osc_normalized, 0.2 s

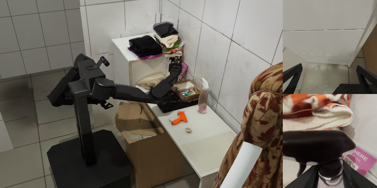R 813 11 176, 57 81 -12, 81 -58 -4, 37. L 317 264 -204, 85 8 -52, 0 -99 -15, 100. Base. Camera -339 -1622 1239, 38 73 -56, 89 -46 0

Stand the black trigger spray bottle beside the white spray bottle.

[-0.033, -0.060, 0.260, 0.009, -0.016, -0.008, 0.56, 0.000, 0.000, 0.000, 0.000, 0.000, 0.000, -0.99, 0.000, 0.000, 0.000]
